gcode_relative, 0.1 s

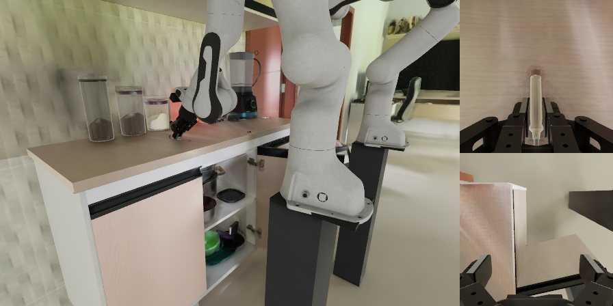R 329 -377 684, 1 1 -100, -100 0 -2, 85. L 576 354 390, 62 2 -79, 3 -100 0, 13. Camera -226 955 603, 63 -73 -29, -76 -65 0

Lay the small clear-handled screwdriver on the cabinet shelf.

T2 G91 G1 X-13.6 Y-5.9 Z9.0 A-0.1 B1.0 C-0.2 S0.0
